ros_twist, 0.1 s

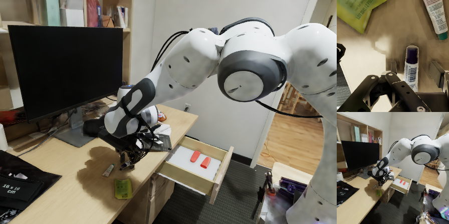R 656 66 9, 0 -1 -100, 100 -6 0, 54. Camera 183 597 597, 45 -79 -42, -83 -54 12

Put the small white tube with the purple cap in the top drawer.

twist: {linear: {x: 0.000, y: 0.000, z: 0.000}, angular: {x: 0.00, y: 0.00, z: 0.00}}
gripper: {position: 0.014}
